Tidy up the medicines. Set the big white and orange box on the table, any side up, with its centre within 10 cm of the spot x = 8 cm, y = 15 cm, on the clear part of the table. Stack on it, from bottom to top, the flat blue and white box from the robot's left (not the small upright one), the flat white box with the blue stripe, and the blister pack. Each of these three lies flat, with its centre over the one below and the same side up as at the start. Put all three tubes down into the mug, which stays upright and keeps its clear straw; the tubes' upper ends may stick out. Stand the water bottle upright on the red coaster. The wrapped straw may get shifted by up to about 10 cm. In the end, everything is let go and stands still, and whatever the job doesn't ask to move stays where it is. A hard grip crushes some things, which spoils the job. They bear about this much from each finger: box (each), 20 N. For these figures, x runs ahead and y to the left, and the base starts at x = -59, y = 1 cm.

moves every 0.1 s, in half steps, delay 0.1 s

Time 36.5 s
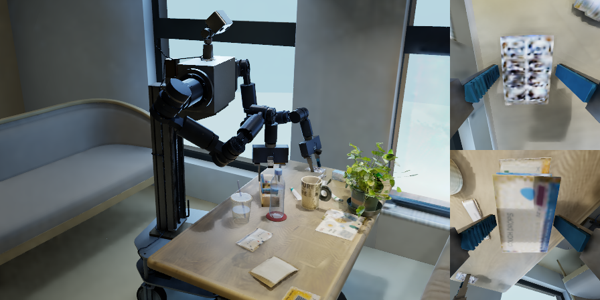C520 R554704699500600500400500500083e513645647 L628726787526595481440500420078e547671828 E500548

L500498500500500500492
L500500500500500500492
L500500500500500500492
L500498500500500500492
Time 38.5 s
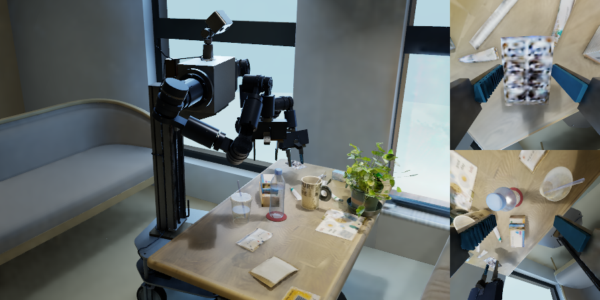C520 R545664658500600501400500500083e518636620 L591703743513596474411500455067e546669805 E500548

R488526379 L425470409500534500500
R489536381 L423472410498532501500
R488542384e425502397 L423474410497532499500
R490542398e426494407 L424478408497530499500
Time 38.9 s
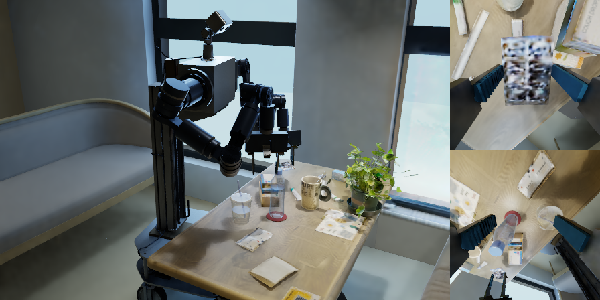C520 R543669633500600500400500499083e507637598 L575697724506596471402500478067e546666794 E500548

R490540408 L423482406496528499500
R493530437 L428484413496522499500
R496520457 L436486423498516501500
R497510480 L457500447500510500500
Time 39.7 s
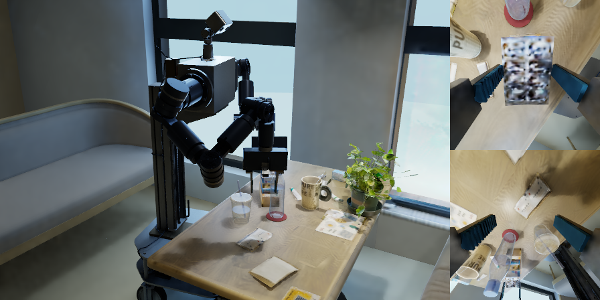C520 R540678615499600500400499500083e492636582 L554695700500595469400500501067e542659779 E500548

hold
L502514495
L502528489
L501526491
L501520497
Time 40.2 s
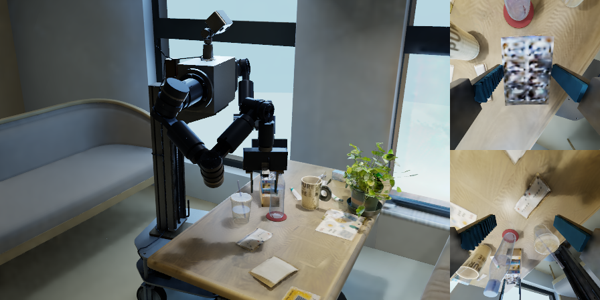C520 R540678615499600500400499500083e492636582 L554698698500595469400500501067e542659780 E500548

L500510500
hold
hold
hold
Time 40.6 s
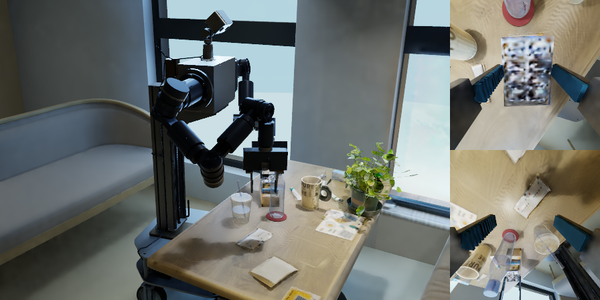C520 R540678615499600500400499500083e492636582 L555700698500595469400500501067e541660780 E500548

L502498499498498501515
L500496500498500501515
L508480504498500501505
L516464509
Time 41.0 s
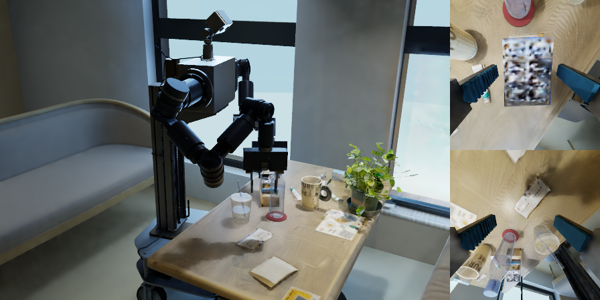C520 R540678615499600500400499500083e492636582 L555700698500595468400500500082e541661781 E500548

L539474522484474503500
L557490531472450510500
L550508534471432521500
L540512524472422531500
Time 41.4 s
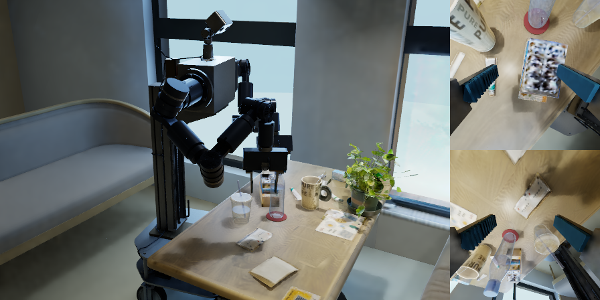C520 R540678615500600500400500500083e492636582 L564695702504589455403493475082e538665788 E500548

L530516519475422538500
L525514517476424542500e441518527
L522514516478424546500e453512523
L522514514478426546500
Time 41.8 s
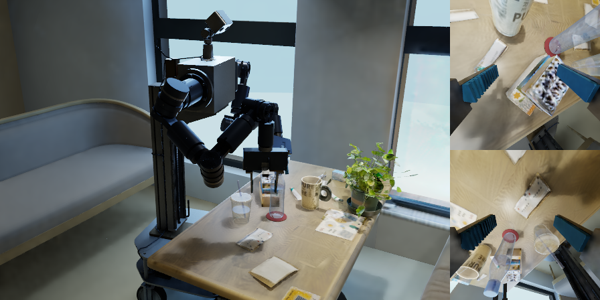C520 R540678615500600500400500500083e492636582 L570698706510582444440460431082e525671794 E500548

L519512512479426550500
L517512513480428553500e458498500
L518512511478428554500e472498503
L519512512480430553500
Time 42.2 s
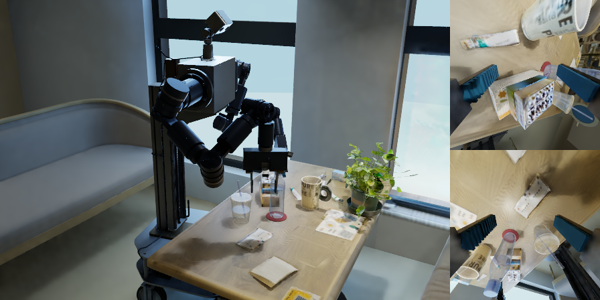C520 R540678615500600500400500500083e492636582 L575701709513577437504436423082e514670793 E500548

L517512511482430557500
L518512511480430560500e474484479
L518512511480430560500e487490487
L519512512482434559500
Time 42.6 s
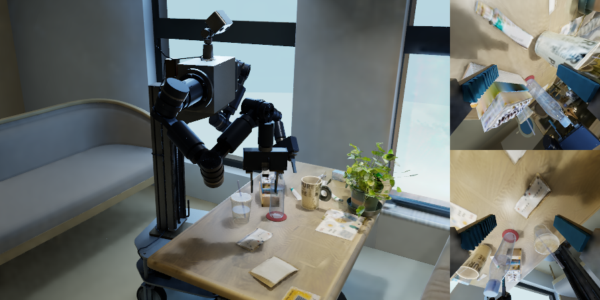C520 R540678615500600500400500500083e492636582 L579704712515573433567443452082e507667788 E500548

L519512512483434561500
L521512512483434561500e509504507
L524516513485440556500e512506511
L522518516488446551500
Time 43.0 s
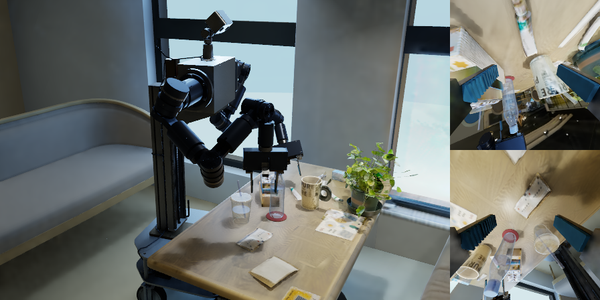C520 R540678615500600500400500500083e492636582 L583707714516571431598480501082e506666787 E500548

L518522511491468530500
L515528507497490510500e521522537
L508516506e517522538
L503504503
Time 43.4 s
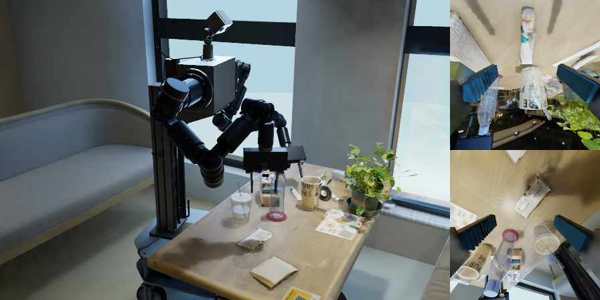C520 R540678615500600500400500500083e492636582 L587712716516571431598499522082e509668789 E500548

hold
hold
hold
hold
L501518502500500500460
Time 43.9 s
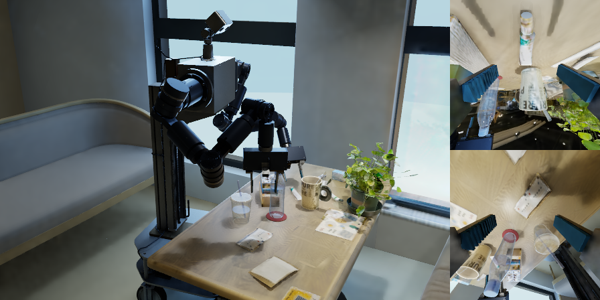C520 R540678615500600500400500500083e492636582 L587712716516571431598499521082e510669792 E500548

L501538502500502500460
L498548501500502500476e517522549
L500550500500500500494e522524558
L499544503
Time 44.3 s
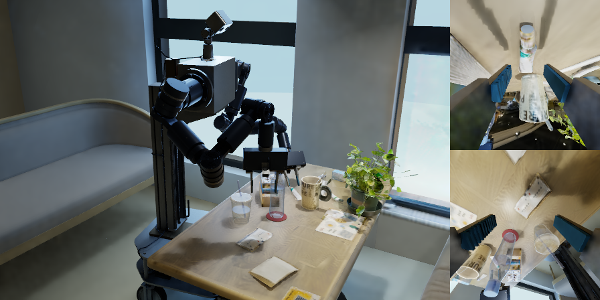C520 R540678615500600500400500500083e492636582 L587720716515570431598499521044e511671796 E500548

L501534502
L500516500e513508525
Le512506521
L500500500500500500500
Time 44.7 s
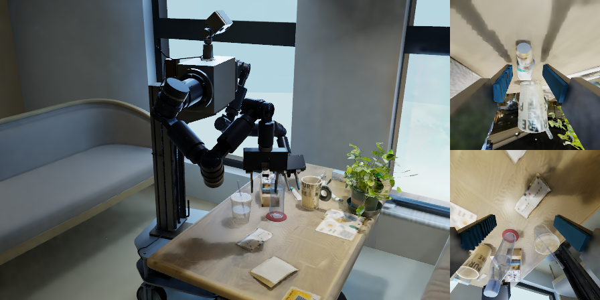C520 R540678615500600500400500500083e493636582 L588724716516570431598499521042e512673800 E500548

L500500500
hold
hold
hold
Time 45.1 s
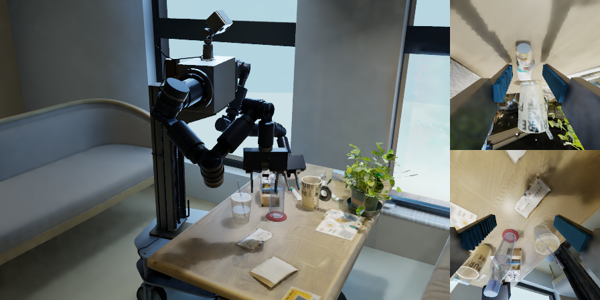C520 R540678615500600500400500500083e493636582 L588724717516570431598498521042e514674803 E500548

hold
L500500500500500500495
L500498500500500500495
L500498500500498500492
L500500500500500500492
L500500500499500503492
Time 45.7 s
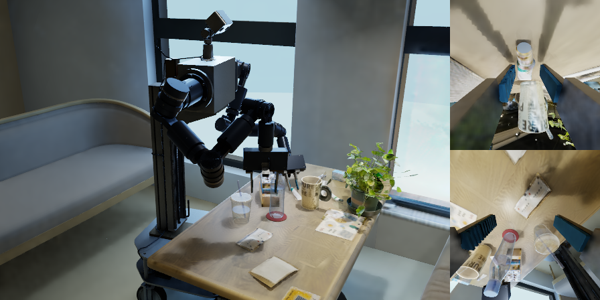C520 R540678615500600500400500500083e493636582 L588724716516570431598498521034e514674803 E500548

L500498500498500501492
L500498500500500500492
L500500500500500500492
L500500500500500500492
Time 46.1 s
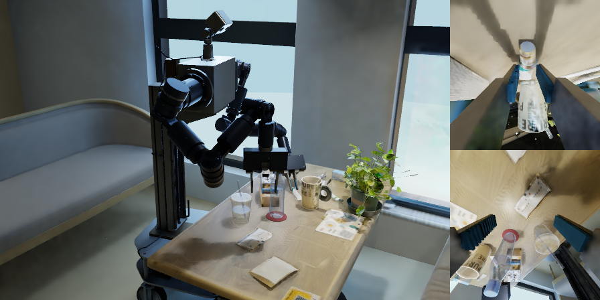C520 R540678615500600500400500500083e493636582 L588724716516570430598499521024e514674803 E500548

L500500500500500500495
L500498500500500500495
L500476500500500500506
L500456500
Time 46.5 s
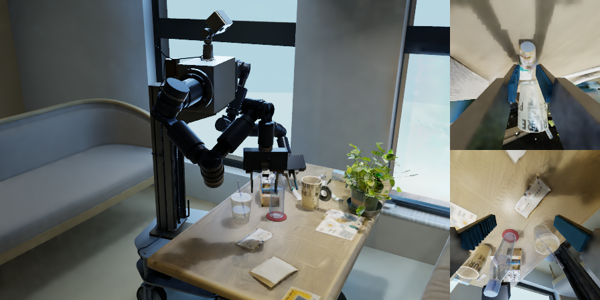C520 R540678615500600500400500500083e493636582 L588723716516570430598499521023e514674803 E500548

L497428503504514486500
L496406508508528474500e543510534
L496408506513548457500e574512549
L497412503516562442500
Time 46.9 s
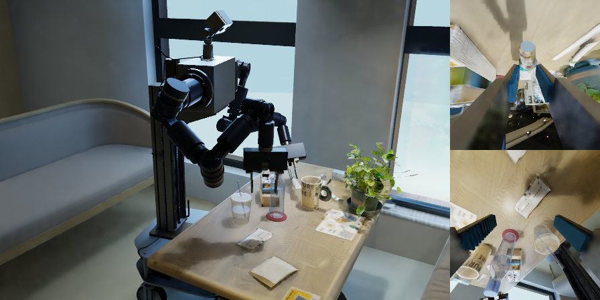C520 R540678615500600500400500500083e493636582 L587707717515570431599484506023e520674805 E500548

L501420491513566440500
L504430480514566442500
L508436474514564442500
L509440470513566440500
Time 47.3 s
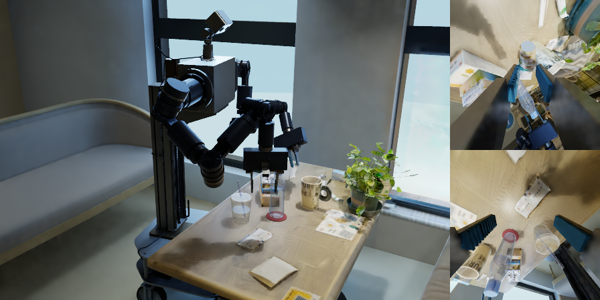C520 R540678615500600500400500500083e493636582 L587690714513572431573446458023e540673811 E500548

L510444467513566440500
L511446464512566443500
L510448463512568443500
L512450462512566443500e568446470
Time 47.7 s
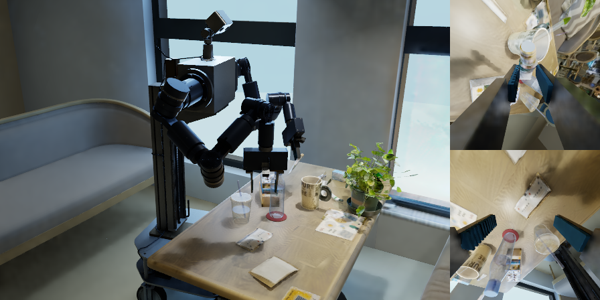C520 R540678615500600500400500500083e493636582 L588679706510573433514432428023e561663811 E500548

L514450459510566444500e555446464
L512452454509568446500
L517456450508568444500
L519460445508568444500e538436455
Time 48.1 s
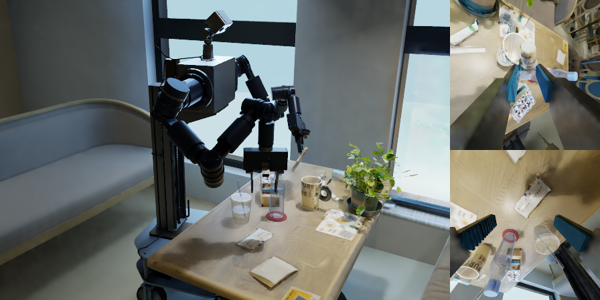C520 R541678615500600500400500500083e493636582 L590669697508575434449446433023e575650804 E500548

L523470437508568444500e523442444
L521478427507568447500
L526494428505560454500
L529506431505552460500e495460442
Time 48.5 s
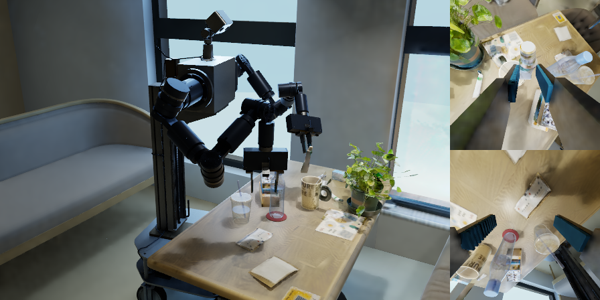C520 R541678615500600500400500500083e493636582 L595665684506576436407482469023e581637795 E500548

L523512450504536473500e481484450
L511510464501520485500
L507506483500508494500
L502500493
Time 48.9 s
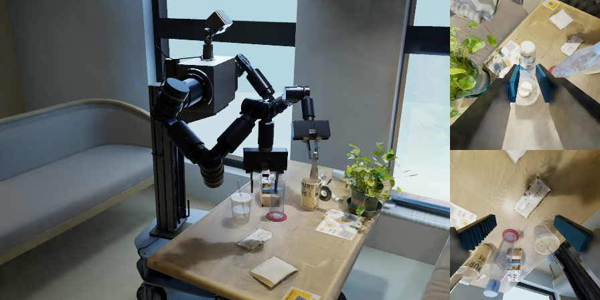C520 R540678615500600500400500500083e493636582 L599668674505577437400500492023e580632787 E500548

L500500500
hold
hold
L500520500500496500500
L500542500500492500500
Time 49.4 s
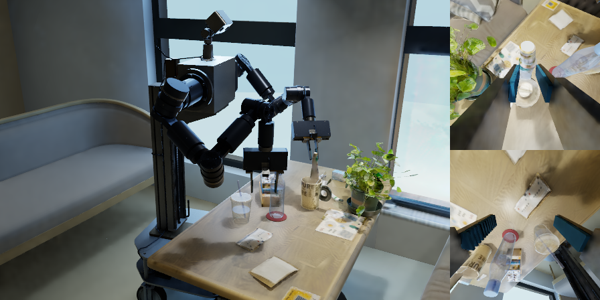C520 R540678615500600500400500500083e493636582 L599668674505577436400500492023e579633786 E500548

L497562503
L498572507e463554502
L499572509e458554500
L496570506
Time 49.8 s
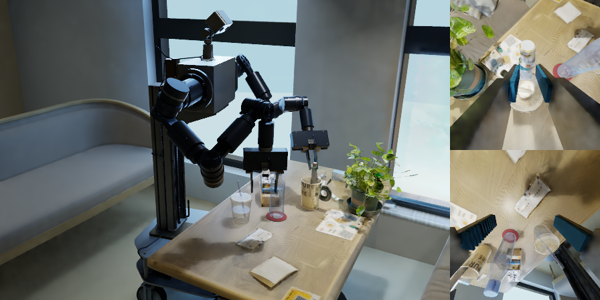C520 R540678615500600500400500500083e493636582 L599681675507577436401500489023e575641788 E500548

L498556505
L499544504
L499540504e477522500
L499540504e474522498
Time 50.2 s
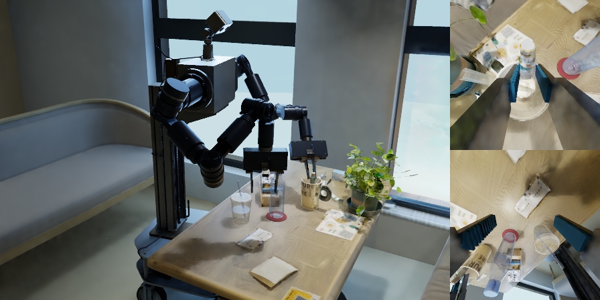C520 R540678615500600500400500500083e493636582 L599693676507577436401499489022e570646789 E500548

L497532503
L499526503
L499514503
hold
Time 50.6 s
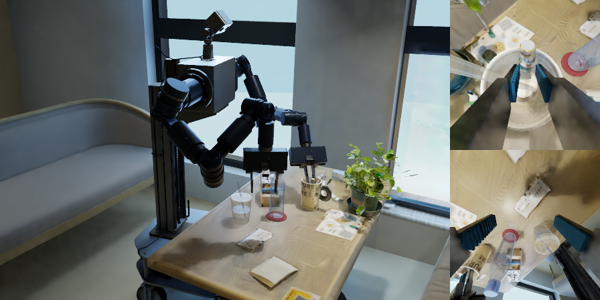C520 R540678615500600500400500500083e493636582 L599699676506577437401499489022e567650789 E500548

hold
hold
hold
L500498500500500500514
L500496500500500500508
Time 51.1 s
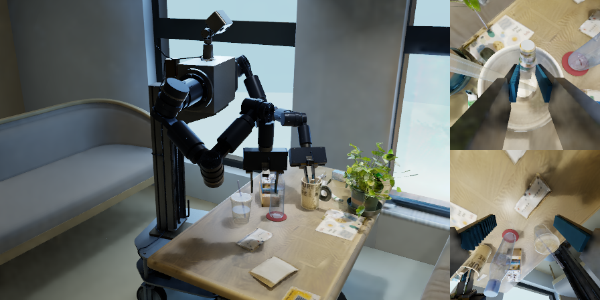C520 R540678615500600500400500500083e493636582 L599699676506577436401499489027e567650789 E500548

L501474504
L503454508
L514446533482494498500
L520446559465488497500
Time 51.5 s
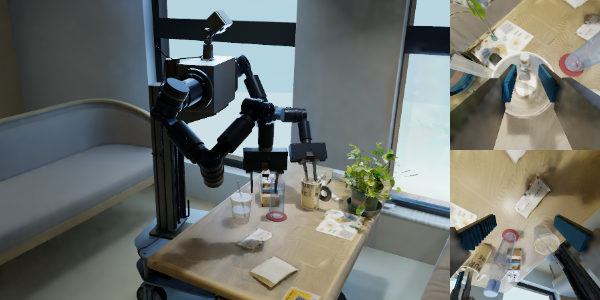C520 R540678615500600500400500500083e492636582 L599692678507575434401500489031e567651792 E500548

L521474567453474512500e432592608
L519486561445466523500e400590596
L520502557446462540500
L523506547446462552500
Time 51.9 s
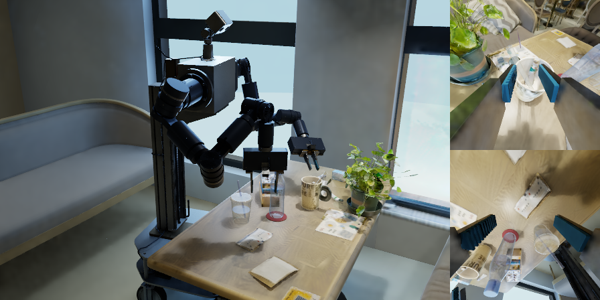C520 R540678615500600500400500500083e492636582 L604686690516549414406481472031e554667811 E500548

L526512540453462565500
L527518535458466574500
L528518526467468581500
L527522523473468588500
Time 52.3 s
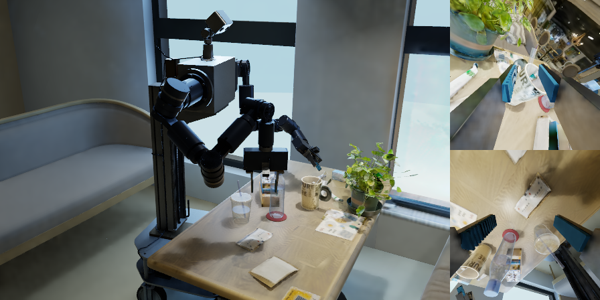C520 R541678615500600500400500500083e493636582 L610689699523527407439429464031e541673818 E500548

L525522517479470587500
L524522513486472587500
L524520509489470586500
L524522509494468587500
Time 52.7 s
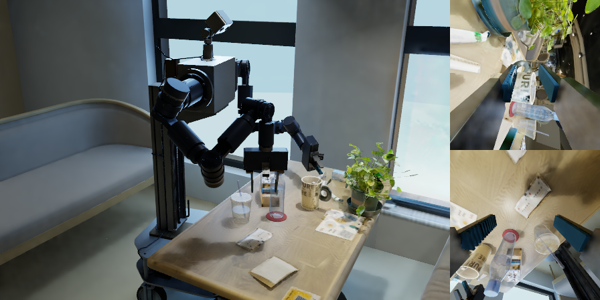C520 R541678615500600500400500500083e493636582 L616694703526530408506405471031e537673810 E500548

L522522507499464585500
L522520507501462582500
L521522506502460580500
L523522507505458576500e524472454
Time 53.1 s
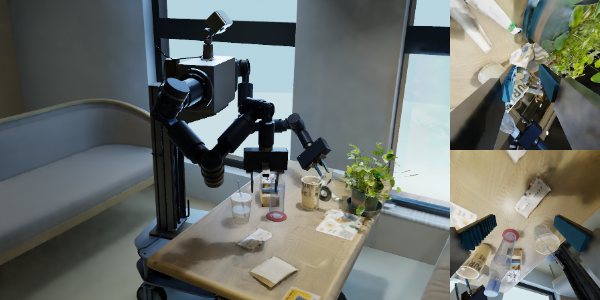C520 R541678615500600500400500500083e493636582 L621700705526546415570430484031e536668796 E500548

L525522506506454574500e531472462
L527526510509450571500
L525526506507450565500
L525526506507452557500e541470478
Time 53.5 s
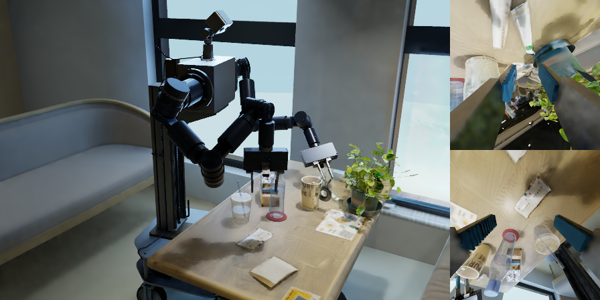C520 R541678615500600500400500500083e493636582 L626706707524564427597480515031e541662786 E500548

L521526506504472530500e538492512
L517532507503494508500
L508520504
L505502502
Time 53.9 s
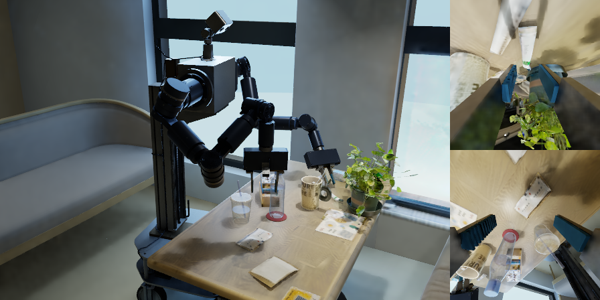C520 R541678615500600500400500500083e493636582 L629713708522571433595500531031e547659785 E500548

hold
hold
hold
L500516500500498500507
L499536504500496500507
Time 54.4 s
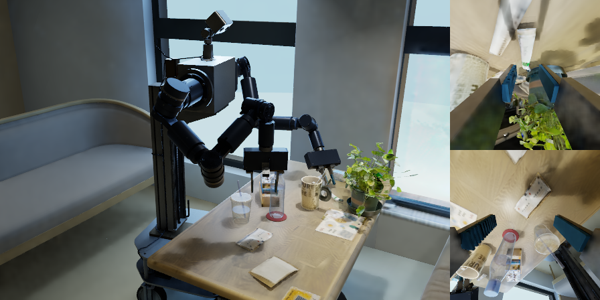C520 R541678615500600500400500500083e493636582 L630713708522570432595500531033e548659786 E500548

L498538505
L499534503e513514532
L500528500e516512535
L501530502
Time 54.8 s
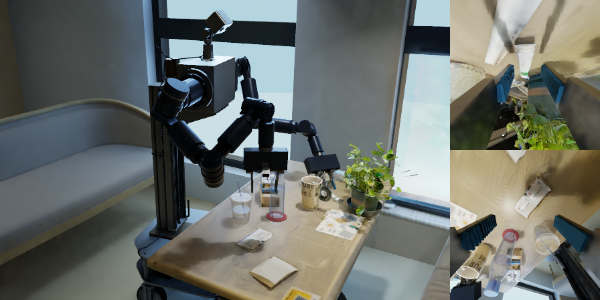C520 R541678615500600500400500500083e493636582 L630720708523570433594500533038e548661789 E500548

L501516502
hold
hold
hold
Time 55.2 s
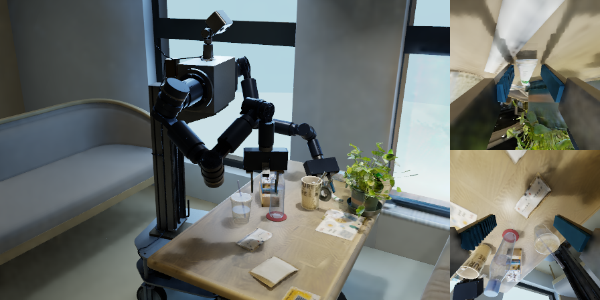C520 R541678615500600500400500500083e493636582 L629724709523570433595500533038e549661791 E500548

hold
L500498500500500500495
L500498500500500500495
L500500500500500500492
L500500500500500500492
L500498500500500500492
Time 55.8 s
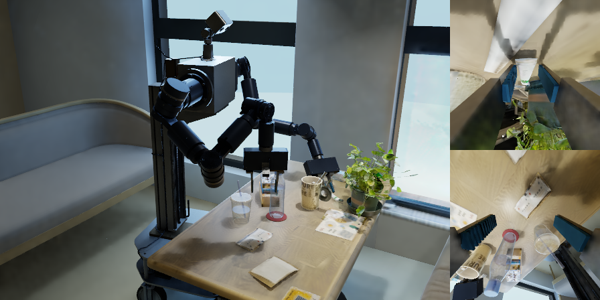C520 R541678615500600500400500500083e493636582 L629724709523570433595500533029e549661791 E500548

L500498500500500500492
L500500500500500500492
L500500500500500500492
L500498500500500500492
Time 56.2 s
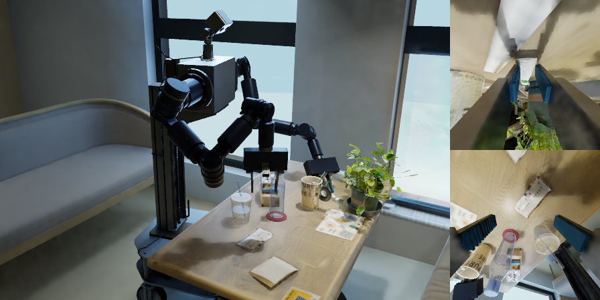C520 R541678615500600500400500500083e493636582 L629724709523570433595500533021e549661791 E500548

L500498500500500500492
L500500500500500500495
L500500500500500500506
L500476500
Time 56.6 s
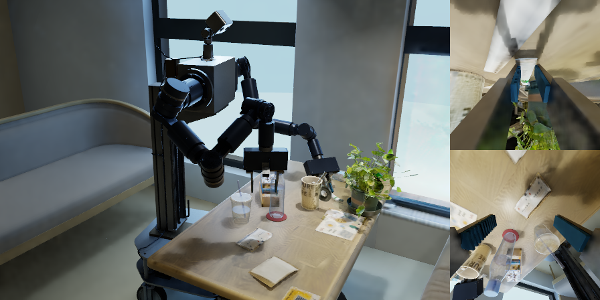C520 R541678615500600500400500500083e493636582 L629724709523570433595500533020e549661791 E500548

L499454498
L496426495506514487500
L494404494511528475500e518500515
L491402492518548460500e541498533
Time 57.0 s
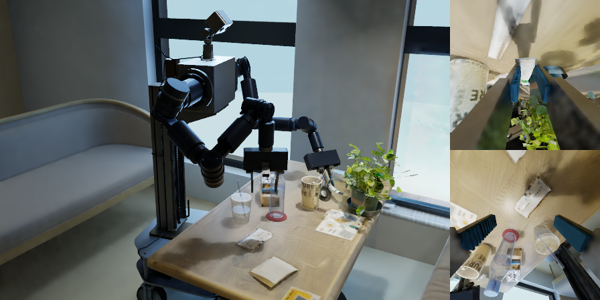C520 R541678615500600500400500500083e493636582 L629711708523571433596493526020e550661791 E500548

L492408494524564447500
L496414493524566445500
L496422495524566445500
L494426496524568445500
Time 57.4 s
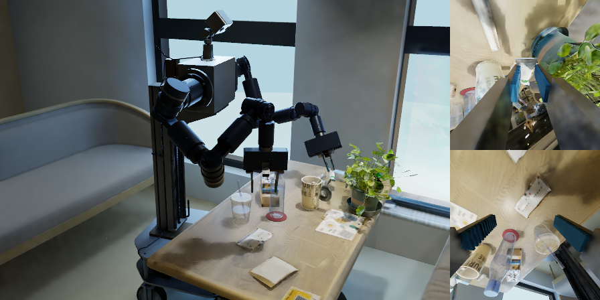C520 R541678615500600500400500500083e493636582 L627692706520573435587456478020e560658797 E500548

L494430494522570448500
L493432492520570449500
L492434490520570449500
L488438483520570449500
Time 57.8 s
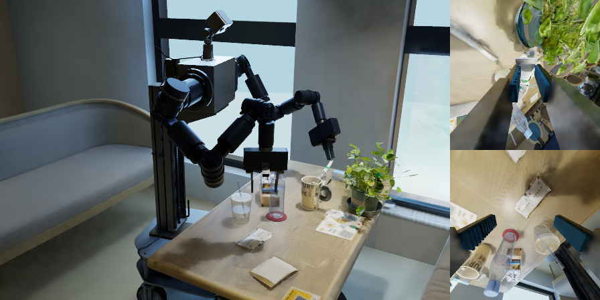C520 R541678615500600500400500500083e493636582 L625678704517577438539437433020e573649800 E500548

L484440478519570449500
L474452469517572450500
L466466461517574452500
L459486453517574452500
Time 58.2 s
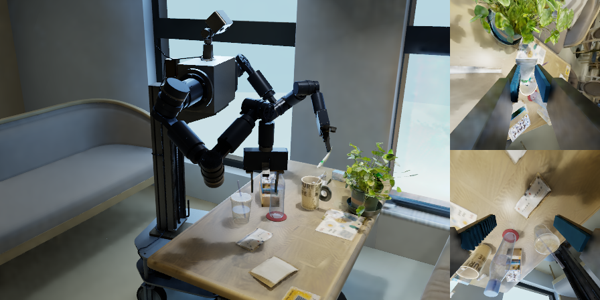C520 R541678615500600500400500500083e493636582 L620667698514579441473446421020e582638799 E500548

L457498447515574452500e503466461
L450506441516574454500e492472452
L444508437514574455500
L445510438512566460500
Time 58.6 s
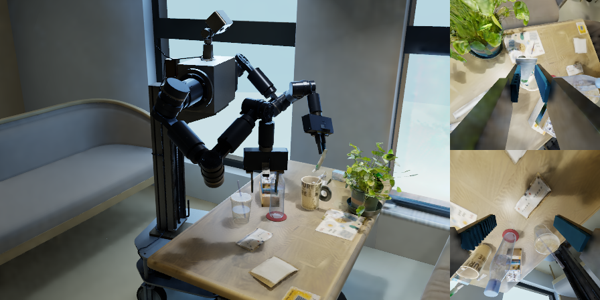C520 R541678615500600500400500500083e493636582 L610668687511582444418476448020e583630791 E500548

L448512440511558464500
L461508454507540477500e468498450
L472504467504524488500e466512461
L484506484502510495500
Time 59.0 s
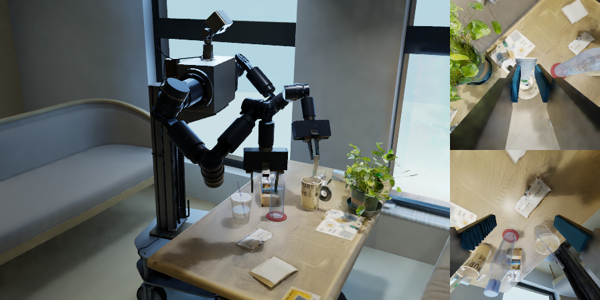C520 R541678615500600500400500500083e493636582 L600670676509584446402498482020e580626782 E500548

L494500496
hold
hold
hold
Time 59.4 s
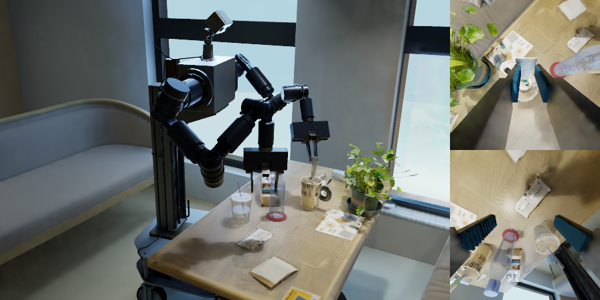C520 R541678615500600500400500500083e493636582 L599670674508584447401500484020e578627780 E500548

L499524504500502500500
L496548508500504500500
L494566515
L496574518e472560516
L497568516e467558509
